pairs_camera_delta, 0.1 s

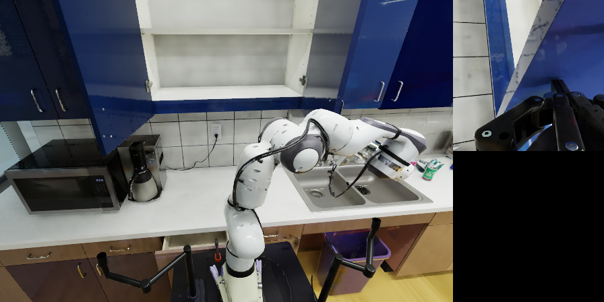R 435 -127 924, -63 -62 47, 16 -69 -70, 0. Camera 1120, 0 -88 -47

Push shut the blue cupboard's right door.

position x=-86 y=-2 z=+12 rotation rx=-0.7 ry=+7.4 rz=-7.5
